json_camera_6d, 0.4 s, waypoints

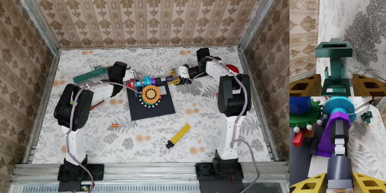R 138 -91 1030, -88 20 44, -18 -98 9, 27. L -162 -128 1098, -20 -41 89, 24 86 45, 35. Camera 965, -2 -50 -87
{"right": {"position": [0.138, -0.091, 1.030], "rotation": [-0.446, -0.002, -0.895, -0.177, -0.980, 0.091], "gripper": 0.027}, "left": {"position": [-0.162, -0.128, 1.098], "rotation": [0.951, -0.299, 0.074, 0.237, 0.863, 0.445], "gripper": 0.035}}

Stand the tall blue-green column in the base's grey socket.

{"right": {"position": [0.130, -0.091, 1.030], "rotation": [-0.421, -0.019, -0.907, -0.175, -0.979, 0.101], "gripper": 0.000}, "left": {"position": [-0.162, -0.128, 1.098], "rotation": [0.952, -0.298, 0.072, 0.236, 0.864, 0.444], "gripper": 0.033}}
